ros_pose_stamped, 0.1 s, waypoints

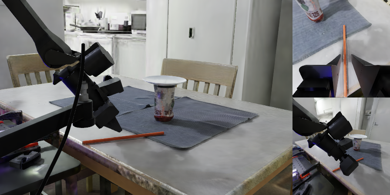R 303 -279 40, 54 -28 -79, -46 -89 0, 26. Camera -193 -878 318, 69 68 -25, 70 -71 1
pose: {position: {x: 0.3030, y: -0.2789, z: 0.0403}, orientation: {x: 0.920, y: -0.223, z: 0.313, w: 0.076}}
gripper: {position: 0.0261}

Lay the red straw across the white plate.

pose: {position: {x: 0.3072, y: -0.2831, z: 0.0343}, orientation: {x: 0.919, y: -0.224, z: 0.316, w: 0.072}}
gripper: {position: 0.0269}
